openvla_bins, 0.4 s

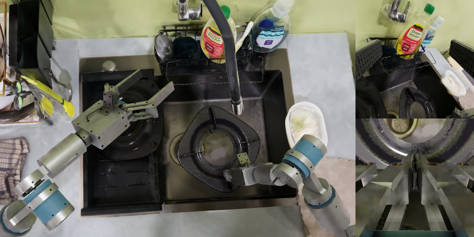R 145 158 1196, -24 11 97, 95 -19 25, 3. L -47 -91 937, 64 -59 50, 75 33 -57, 91. Camera 1151, 0 -25 -97

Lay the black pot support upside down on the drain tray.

130 115 61 142 70 118 0 102 167 113 78 179 146 255
